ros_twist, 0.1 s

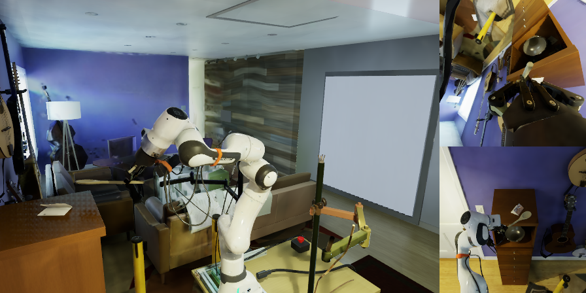R 447 -14 702, 44 -48 -76, 68 73 -6, 10. Camera 604 1044 1071, -44 -87 -23, -89 46 0

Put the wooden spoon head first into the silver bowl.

twist: {linear: {x: -0.147, y: -0.034, z: -0.069}, angular: {x: 0.08, y: 0.07, z: 0.10}}
gripper: {position: 0.000}
